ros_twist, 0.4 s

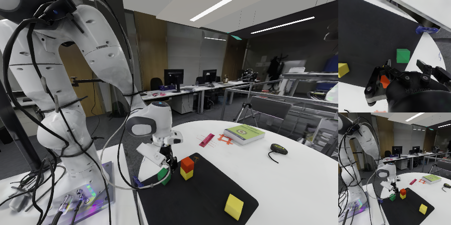R 327 -123 79, 0 0 -100, -38 92 0, 87. Camera 174 -492 540, 42 83 -37, 88 -46 -3

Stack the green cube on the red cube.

twist: {linear: {x: -0.002, y: 0.000, z: -0.001}, angular: {x: 0.00, y: 0.00, z: 0.00}}
gripper: {position: 0.087}
